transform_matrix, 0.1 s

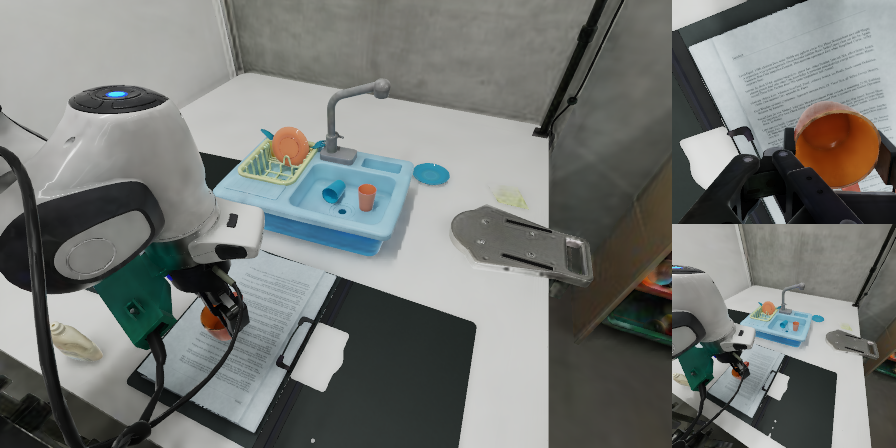R 420 -102 99, 3 0 -100, 35 94 1, 57. Camera 223 -369 559, 67 29 -69, 39 -92 0
matrix: -0.935 0.352 0.031 0.420 0.353 0.936 0.002 -0.102 -0.029 0.013 -1.000 0.099; gripper: 0.057

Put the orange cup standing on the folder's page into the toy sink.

matrix: -0.936 0.351 0.033 0.412 0.351 0.937 -0.005 -0.104 -0.032 0.007 -0.999 0.103; gripper: 0.017
